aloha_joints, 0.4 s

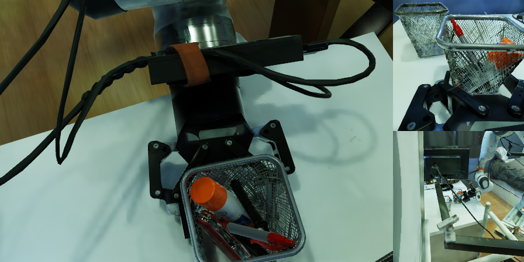R joints 1 44 3 -133 128 113 0, 506 203 28, 54 76 -35, 82 -58 2, 88. Camera 648 291 557, -34 -32 -88, -69 73 0
[0.015, 0.776, 0.045, -2.323, 2.237, 1.965, 0.007, 1.00]

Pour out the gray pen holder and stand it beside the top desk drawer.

[0.026, 0.772, 0.047, -2.317, 2.244, 2.006, 0.031, 0.96]
